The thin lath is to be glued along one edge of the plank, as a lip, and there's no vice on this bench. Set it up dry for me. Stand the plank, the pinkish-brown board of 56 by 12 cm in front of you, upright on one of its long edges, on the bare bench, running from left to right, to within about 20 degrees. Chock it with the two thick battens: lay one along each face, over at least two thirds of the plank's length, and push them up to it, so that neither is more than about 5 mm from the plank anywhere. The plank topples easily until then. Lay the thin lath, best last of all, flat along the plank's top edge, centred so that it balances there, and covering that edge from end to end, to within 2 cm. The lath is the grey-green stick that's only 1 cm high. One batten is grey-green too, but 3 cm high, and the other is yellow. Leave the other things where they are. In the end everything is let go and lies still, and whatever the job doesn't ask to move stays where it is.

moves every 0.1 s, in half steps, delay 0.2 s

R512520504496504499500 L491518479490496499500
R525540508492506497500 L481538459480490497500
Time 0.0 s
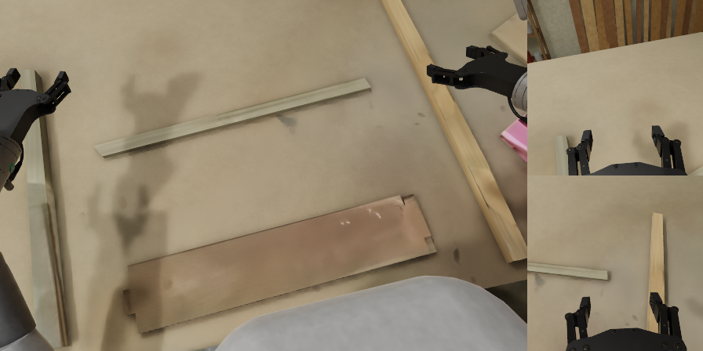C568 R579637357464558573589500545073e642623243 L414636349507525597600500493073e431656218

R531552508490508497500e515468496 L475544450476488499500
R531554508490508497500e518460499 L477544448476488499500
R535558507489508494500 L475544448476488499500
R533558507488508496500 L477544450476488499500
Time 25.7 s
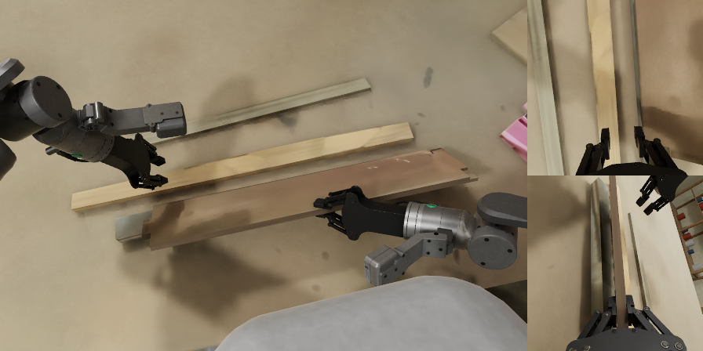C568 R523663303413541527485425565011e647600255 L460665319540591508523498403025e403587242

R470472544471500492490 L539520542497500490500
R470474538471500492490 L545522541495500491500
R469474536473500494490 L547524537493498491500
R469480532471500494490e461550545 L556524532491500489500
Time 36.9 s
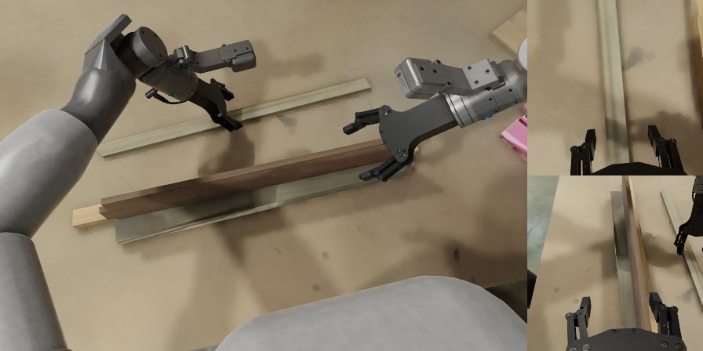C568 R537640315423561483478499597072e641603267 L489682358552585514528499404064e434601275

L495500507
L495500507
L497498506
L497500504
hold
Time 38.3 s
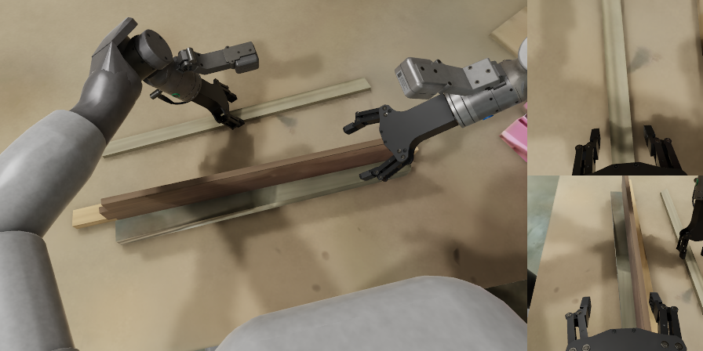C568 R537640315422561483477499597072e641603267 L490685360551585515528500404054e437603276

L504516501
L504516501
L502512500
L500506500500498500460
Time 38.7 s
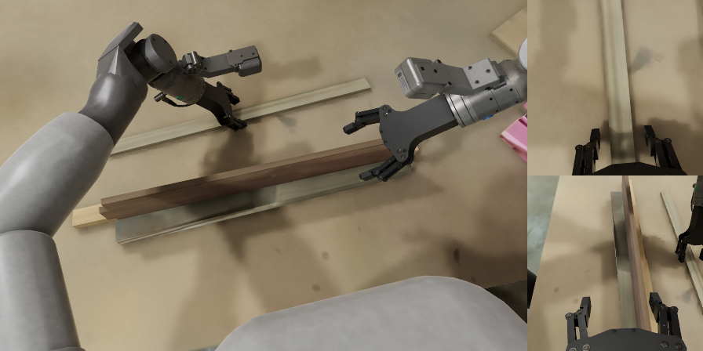C568 R537640315422561483477499597072e641603267 L492688360551585515528500404054e438604277

L498502500500498500460
L501502496500500500460
L498502498500500500473
L498502498498500500473
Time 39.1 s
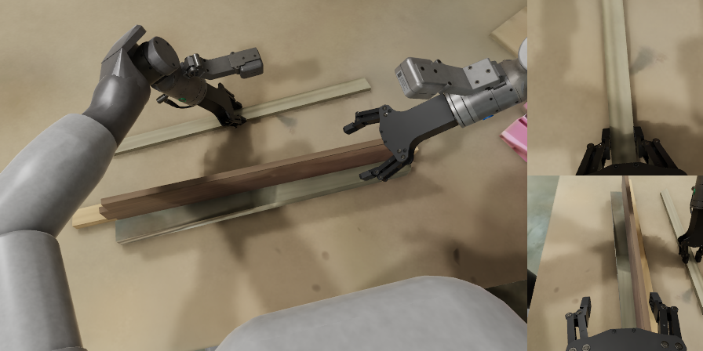C568 R537640315422561483477499597072e641603267 L492689360551585515528500404029e439605277

L498500498498500500473
hold
hold
hold
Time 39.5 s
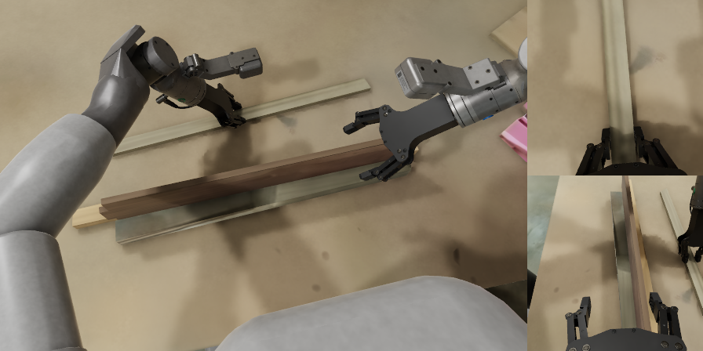C568 R537640315422561483477499597072e641603267 L492689360551585515528500404029e438604277

hold
L501472494
L504444488
L506426487
L508422485
L511426477504504499490
L514428474
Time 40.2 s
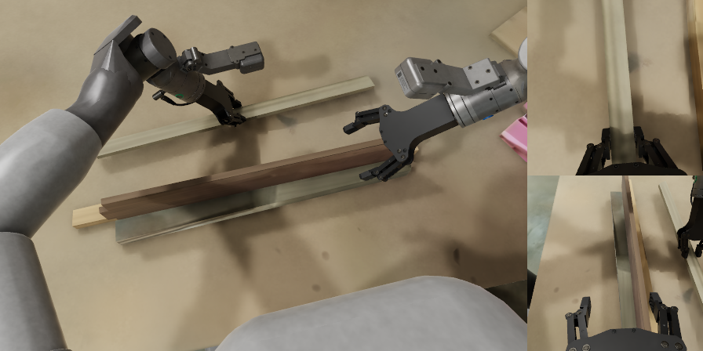C568 R537640315422561483477499597072e641603267 L492680356550585514529499404029e433599275

L514428470
L514428470502504498490
L514430470e474480480
L515434468e476484481
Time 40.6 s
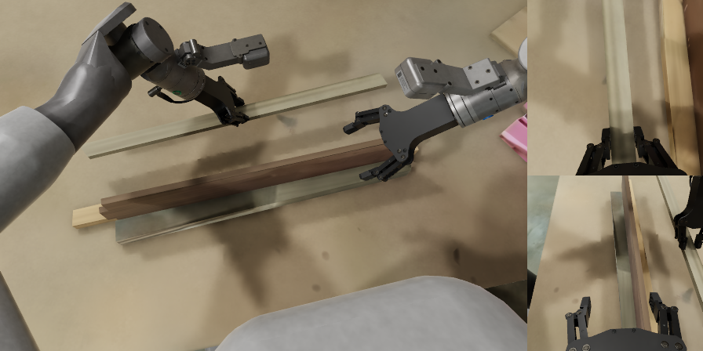C568 R537640315422561483477499597072e641603267 L494668349551585513527499404029e426593271

L517444462502504498490
L520450458
L519464454
L518474458
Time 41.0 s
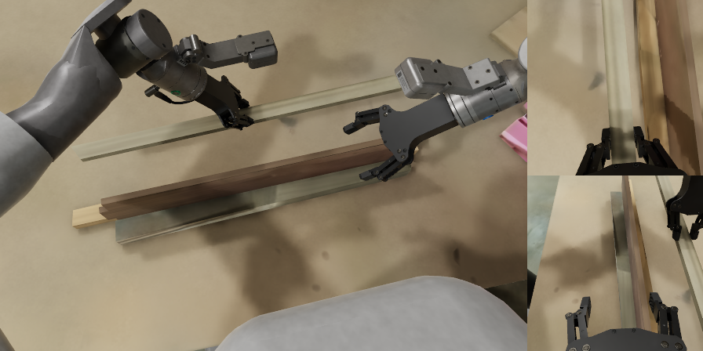C568 R537640315422561483477499597072e641603267 L498657340551585512525499403029e421589266

L515482464
L508486483
L506488487
L506488485502502498490
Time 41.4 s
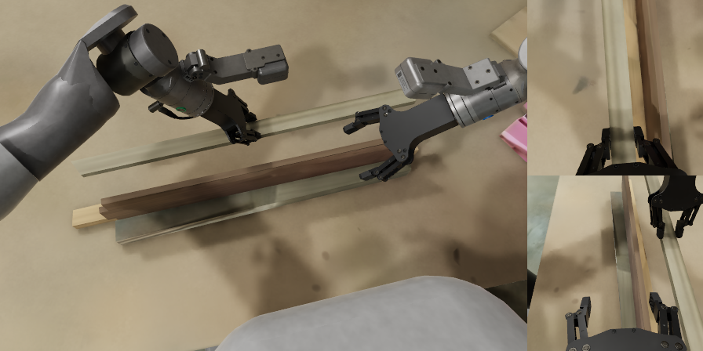C568 R537640315422561483477499597072e641603267 L500654332551585512524499403029e417588263

L508488483
L508490489e495510495
L505490491e495510495
L508492489
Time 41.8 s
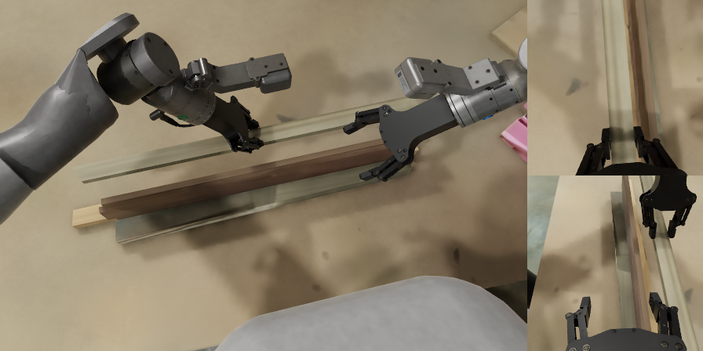C568 R537640315422561483477499597072e641603267 L501653329551585512523500403029e416588262

L506492489
L506492489
L503494494
L502494500
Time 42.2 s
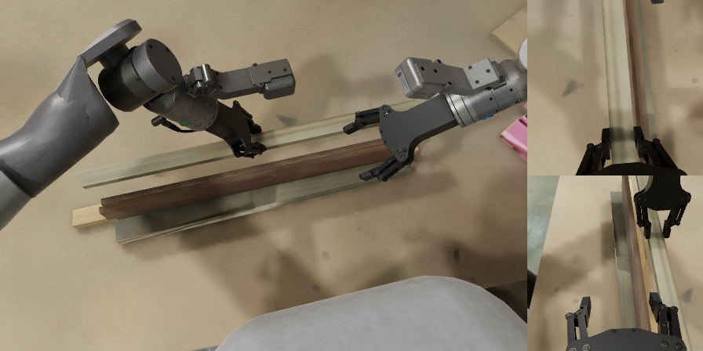C568 R537640315422561483477499597072e641603267 L502653326552585512523500403029e415589261

L501494504
L501494504
L502494502
L502496502
hold
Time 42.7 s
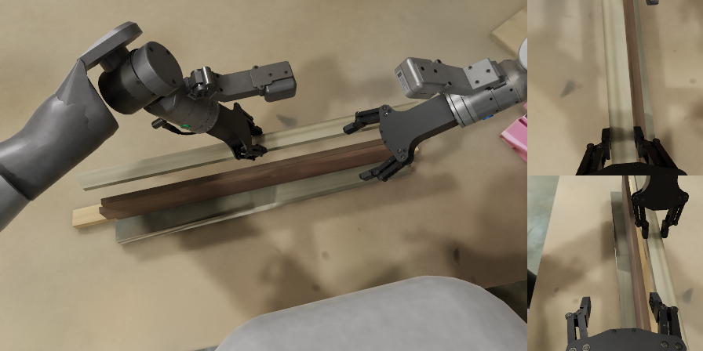C568 R537640315422561483477499597072e641603267 L503653326552585512523500403029e415589260

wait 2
L501502494
L504506486
L504508482
L506508483
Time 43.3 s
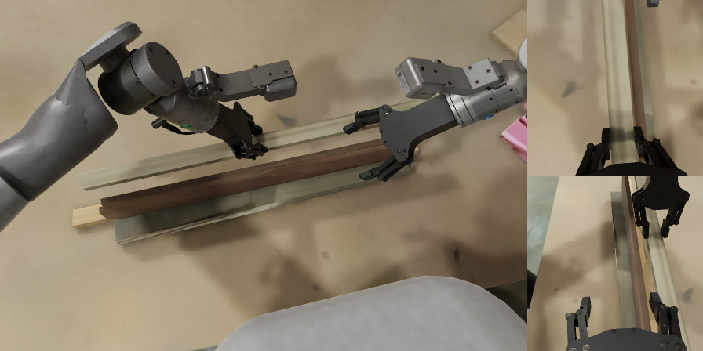C568 R537640315422561483477499597072e641603267 L503653326552585513523500403029e414590260

L506506483
L507508481
L504508482
L504508482
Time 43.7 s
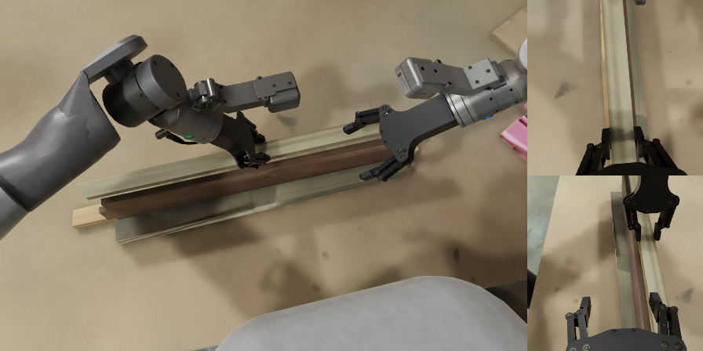C568 R537640315422561483477499597072e641603267 L504654322552585513523500403029e413591259

L504504488
L503504490
L503506490
L501508490
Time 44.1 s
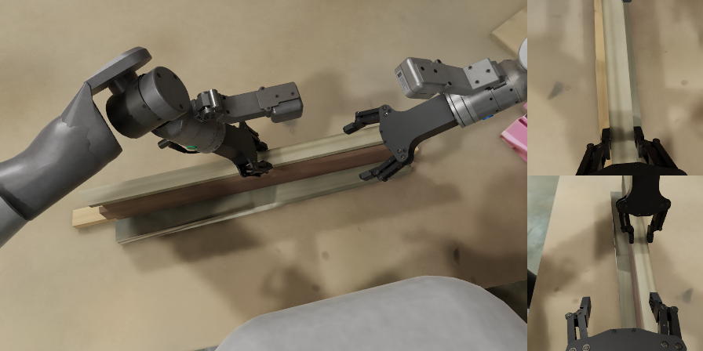C568 R537640315422561483477499597072e641603267 L505655320552585512523500403029e413592258

L501508494
L500508498
L500508498
L500508498
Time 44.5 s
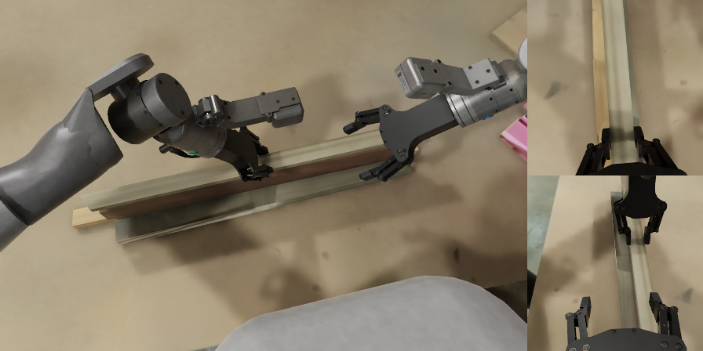C568 R537640315422561483477499597072e641603267 L505656319552585513524500403029e412592258

L500510500
L500508500e503492505
L500504500e504492503
hold
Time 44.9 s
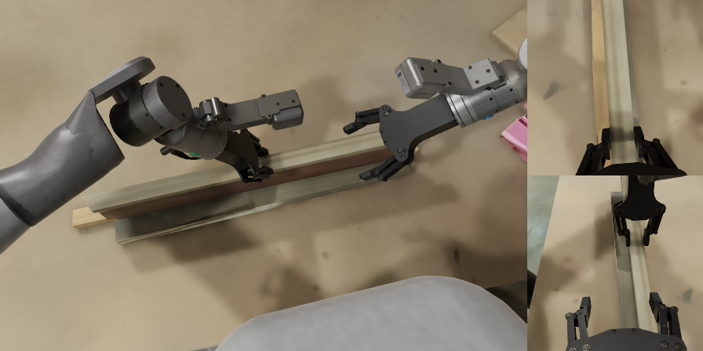C568 R537640315422561483477499597072e641603267 L505658318552584512524500403029e412593258

hold
hold
L500500500500502502533
L500500500500502502533
L500500500500500502527
